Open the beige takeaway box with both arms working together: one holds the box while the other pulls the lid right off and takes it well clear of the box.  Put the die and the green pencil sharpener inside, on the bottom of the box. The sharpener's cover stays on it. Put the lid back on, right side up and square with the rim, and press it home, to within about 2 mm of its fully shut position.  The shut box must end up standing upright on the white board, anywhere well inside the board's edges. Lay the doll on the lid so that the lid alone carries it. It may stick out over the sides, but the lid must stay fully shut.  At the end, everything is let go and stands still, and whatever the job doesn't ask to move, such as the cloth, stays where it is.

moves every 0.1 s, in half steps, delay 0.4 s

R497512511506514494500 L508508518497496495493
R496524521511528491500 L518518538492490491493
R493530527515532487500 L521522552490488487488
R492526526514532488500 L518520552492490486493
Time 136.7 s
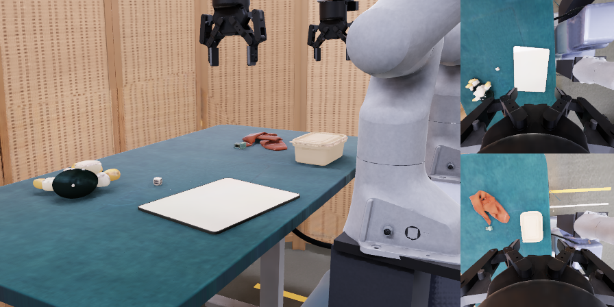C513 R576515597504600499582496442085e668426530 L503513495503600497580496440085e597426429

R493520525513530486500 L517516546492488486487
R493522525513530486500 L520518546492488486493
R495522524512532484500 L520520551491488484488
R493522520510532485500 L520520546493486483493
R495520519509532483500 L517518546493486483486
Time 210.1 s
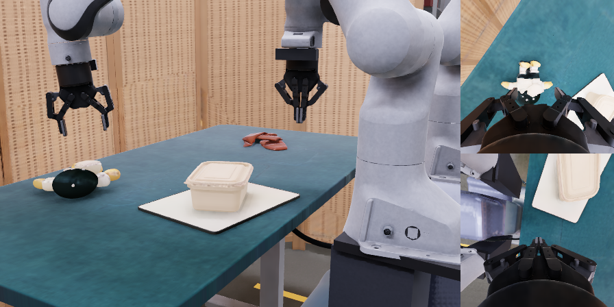C513 R544546535500600500406500534001e646423524 L417553528509600503598491515084e515449482

L488512516
L490512503
L495514499
L497520502
L495518507
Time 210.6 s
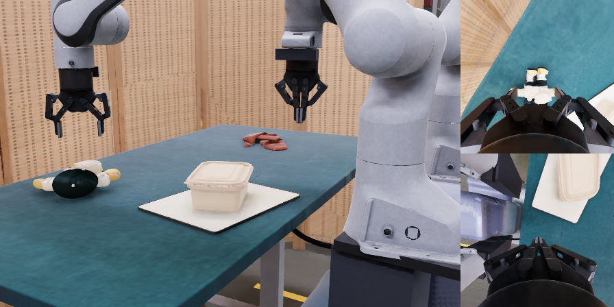C513 R544546535500600500406500534001e646423525 L412557534500600500599500513084e515453486

L496514505
L496514505
L496514505
L498508504
L498502504
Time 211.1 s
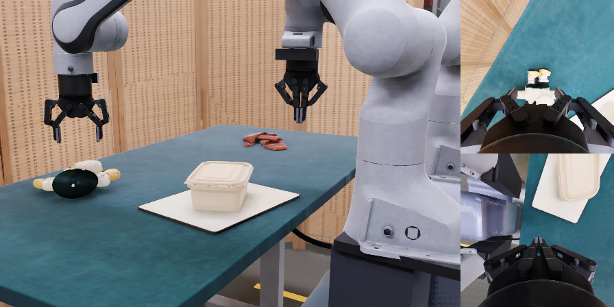C513 R544546535500600500406500534001e646423525 L411560533500600499599500513084e514455487

hold
hold
hold
hold
hold
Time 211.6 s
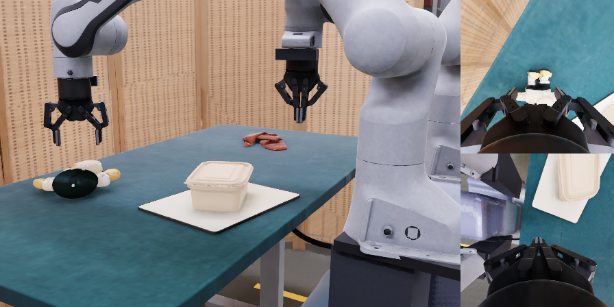C513 R544546535500600500406500534001e646423525 L411562534500600499599500513084e513457487

hold
hold
hold
L504524500
L508546498500498500500
L508562498
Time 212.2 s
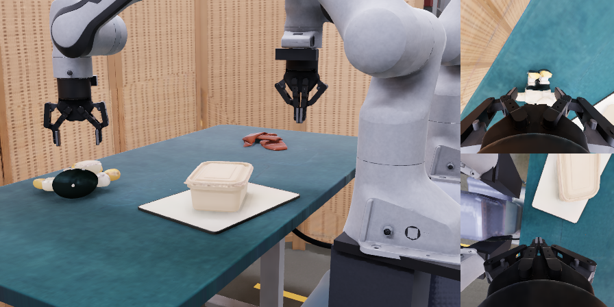C513 R544546535500600500406500534001e646423524 L411562534500600500599500514084e512457487

L503554498501496502500
L500526500
L500522500
L502524499
L502532499
L500526500
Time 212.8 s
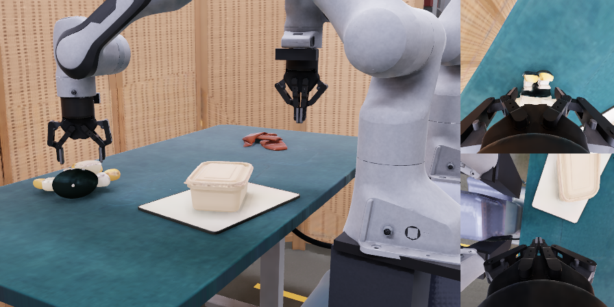C513 R544546535500600500406500534001e646423524 L412573534500600500599500516084e511461488

L498510501
L498506501
L500512500
L500516500
L500516500
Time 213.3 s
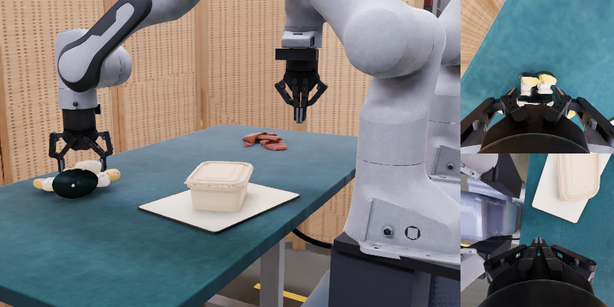C513 R544546535500600500406500534001e646423524 L413579533500600500599500516084e510463489

L498512501
L498508501500502500460
L498504501500502500460
L500500500500500500460
L500502500500500500460
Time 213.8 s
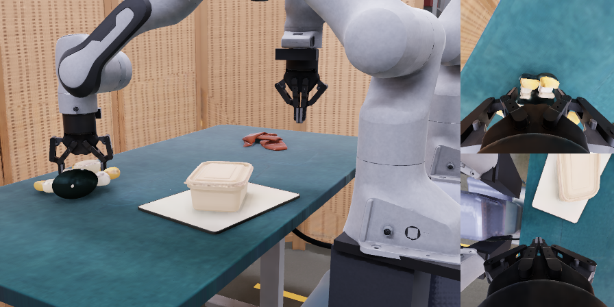C513 R544546535500600500406500534001e646423524 L413583533500600500599500516084e509465489

L502504499500500500460
L502502499500500500460
L502502499500500500460
hold
hold
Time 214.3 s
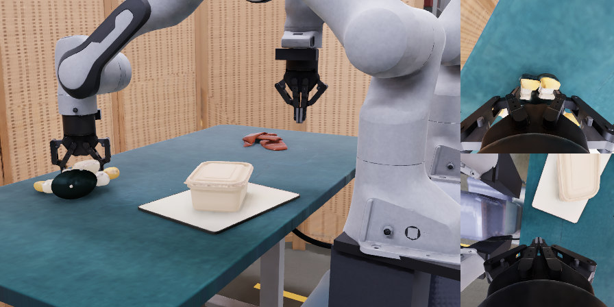C513 R544546535500600500406500534001e646423524 L412583534500600500599500516070e509465489

L502476499
L502450499
L511412496
L521394492
L537416488
L541446488
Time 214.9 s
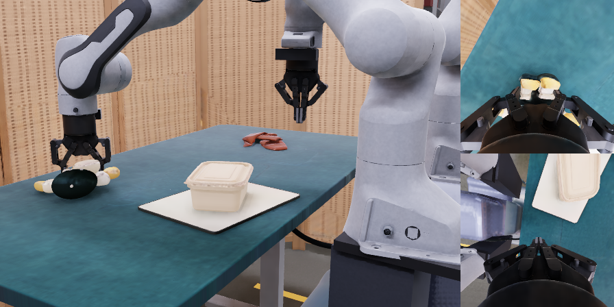C513 R544546535500600500406500534001e646423524 L413581534500600500599500516070e510464489

L545470486
L543470487
L548470486
L549476485
L549484485
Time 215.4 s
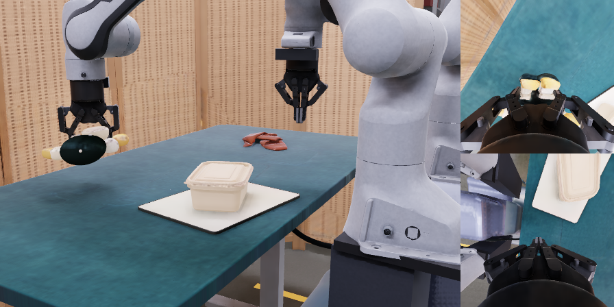C513 R544546535500600500406500534001e646423524 L421562532501600500599499515070e519448485

L548486484
L548486484
L549488485
L549490485499504503490
L549492485499508503490
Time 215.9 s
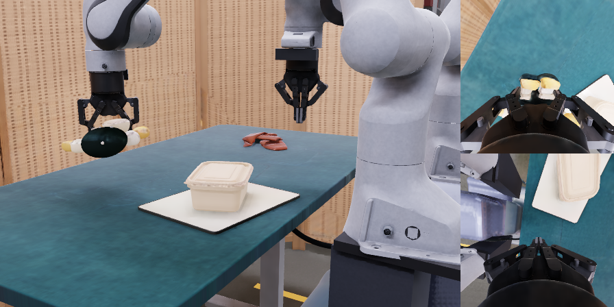C513 R544546535500600500406500534001e646423524 L433558529501600500599499515070e527439481

L551492484501508502490
L551492484501508502490
L549492485501510502490
L550492487498510501490
L550492487498510501490
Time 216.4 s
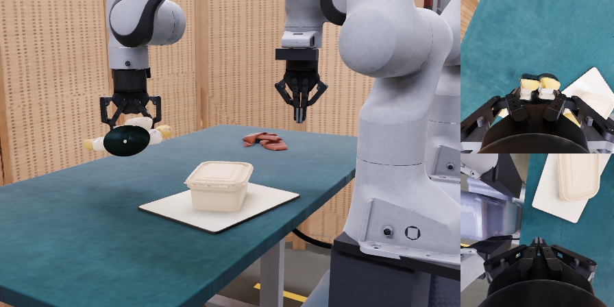C513 R544546535500600500406500534001e646423524 L447556525501600500599499512070e535432476

L550490487501510502490
L549492485501510502490
L548492484501510502490
L549492488500510500490
L551492489500510500490
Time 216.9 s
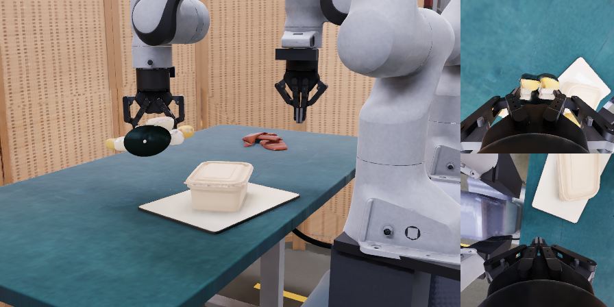C513 R544546535500600500406500534001e646423524 L461556522501600499600499503070e543426470

L549494485501510502490
L549494485501510502490
L552496486501508502490
L549496488499508503490
L549500488501508502490
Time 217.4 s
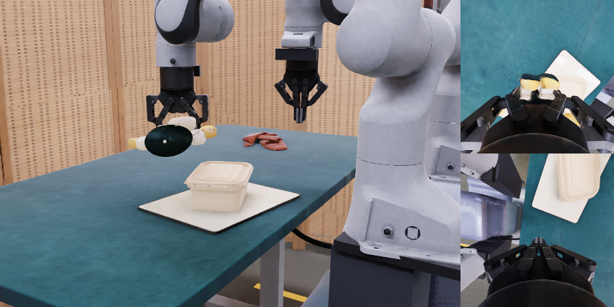C513 R544546535500600500406500534001e646423524 L474555518501600500600499493070e551422463

L550502487500508500490
L549506488500506500490
L545506490501506502490
L526504492501502502460
L516510495501500502460
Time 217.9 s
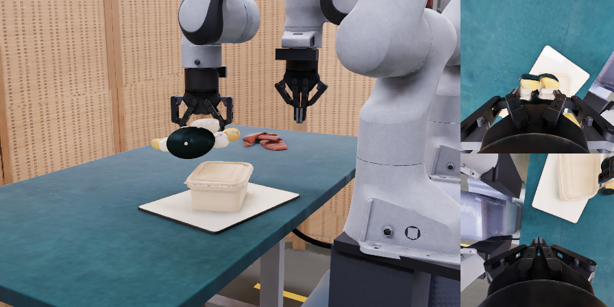C513 R544546535500600500406500534001e646423524 L488556514500600500599499485070e558420456

L511514498500500500460
L515518498500500500460
L513514499
L504504502
L499504503
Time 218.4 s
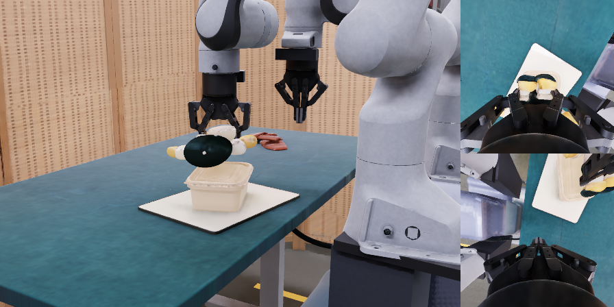C513 R544546535500600500406500534001e646423524 L497559512501600500598499481063e562419453

L498508504
L498514504
L498514504
L498512504
L498504504
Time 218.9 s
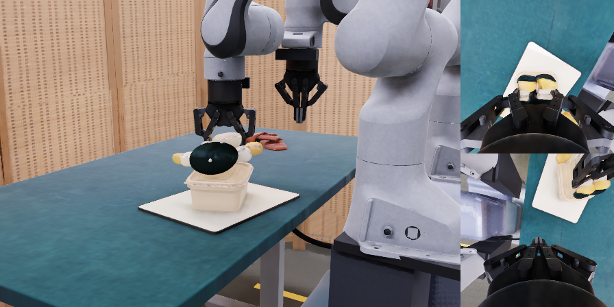C513 R544546535500600500406500534001e646423524 L499562511501600500598499481063e561419454

hold
hold
hold
L498500501501500502522
L498498501501500502522
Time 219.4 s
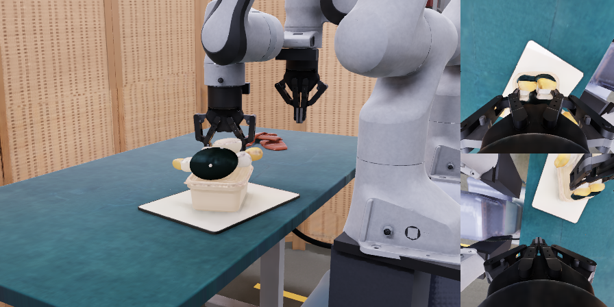C513 R544546535500600500406500534001e646423524 L499565511501600500598499482063e559420456

L498498501500500500522
L500498500500500500516
L500498500500500500507
hold
L500480500
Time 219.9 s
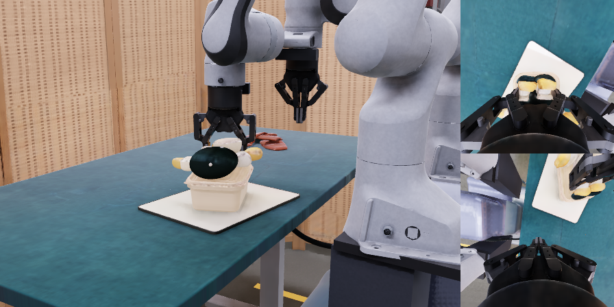C513 R544546535500600500406500534001e646423524 L499565511500600500598500482074e559420456

L500460500
L502432496
L503422494
L510416490
L517416486
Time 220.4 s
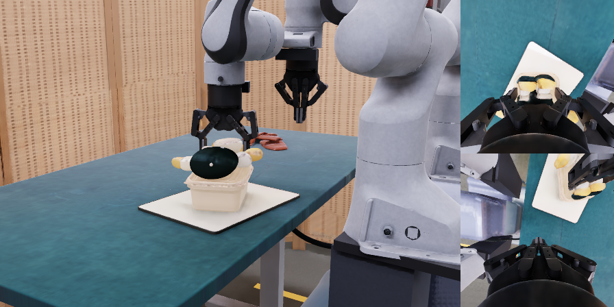C513 R544546535500600500406500534001e646423524 L499561512500600501598500481085e562419452

L527418475
L532422468
L536438463
L536450466
L519476480
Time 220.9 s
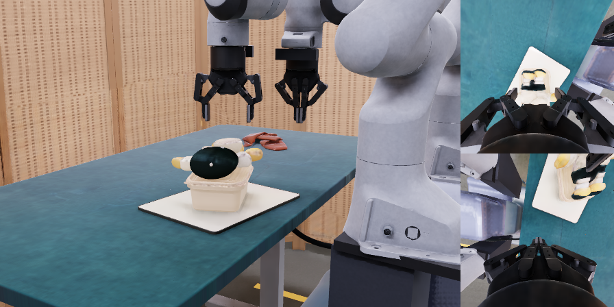C513 R544546535500600500406500534001e646423524 L502542510500600501598500481085e575420438

L505494493
L498506501
L498504501
hold
hold
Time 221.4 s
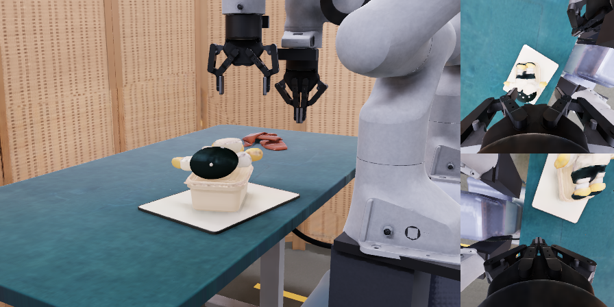C513 R544546535500600500406500534001e646423524 L509529503500600501598500481085e589425423

hold
R500500500500500500540
R500500500500500500540
R500500500500500500540
R500500500500500500540
R500500500500500500540
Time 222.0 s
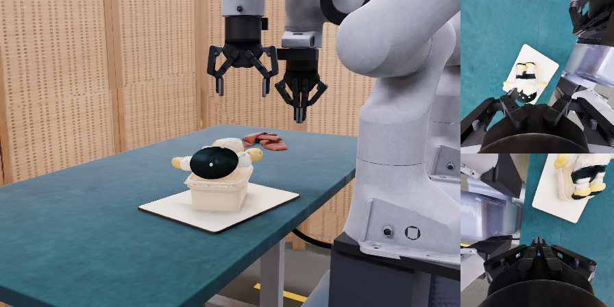C513 R544546535500600500406500534003e646423524 L509529503500600500598500482085e589424424

R500500500500500500540
R500500500500500500540
R500500500500500500536
R500500500500500500527
R500500500500500500518
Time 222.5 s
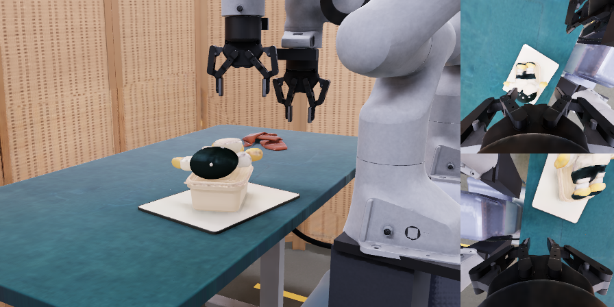C513 R544546535500600500406500534044e646423524 L509529503500600500598500482085e589424424

R500500500500500500509
hold
hold
hold
hold
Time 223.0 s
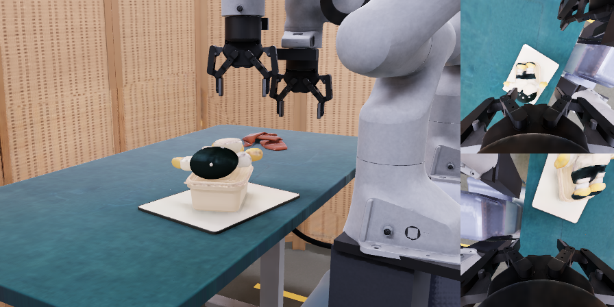C513 R544546535500600500406500534084e646423524 L509529503500600500598500482085e589424424

hold
hold
hold
hold
hold
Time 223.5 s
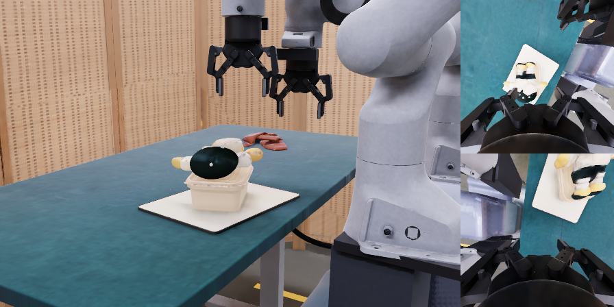C513 R544546535500600500406500534085e646423524 L509529503500600500598500482085e589424424

hold
hold
hold
hold
hold
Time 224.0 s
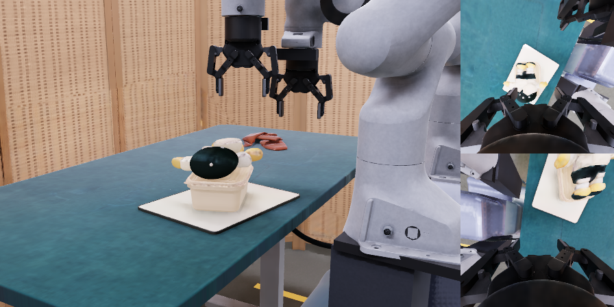C513 R544546535500600500406500534085e646423524 L509529503500600500598500482085e589424424

hold
hold
hold
hold
hold
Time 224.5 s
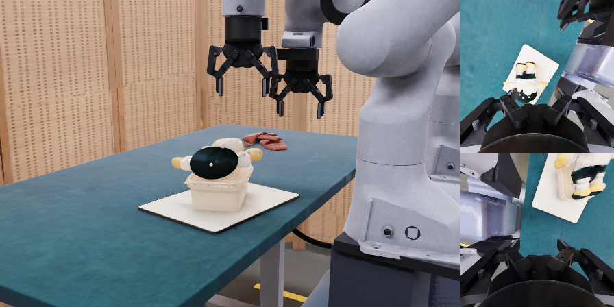C513 R544546535500600500406500534085e646423524 L509529503500600500598500482085e589424424

done
